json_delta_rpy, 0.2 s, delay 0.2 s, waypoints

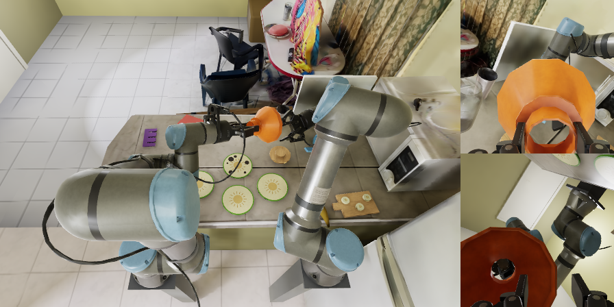R 447 -169 217, -54 84 3, -70 -43 -57, 46. L 419 -48 290, 44 -83 -34, -69 -56 46, 48. Camera -191 47 997, 57 -2 -82, -1 -100 1

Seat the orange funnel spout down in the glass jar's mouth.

{"right": {"position": {"x": -12.0, "y": 2.1, "z": 0.0}, "rotation": {"roll": 5.1, "pitch": 5.4, "yaw": -1.1}}, "left": {"position": {"x": -0.5, "y": 0.0, "z": -0.3}, "rotation": {"roll": 0.2, "pitch": 0.6, "yaw": 0.6}, "grip": 0.09}}
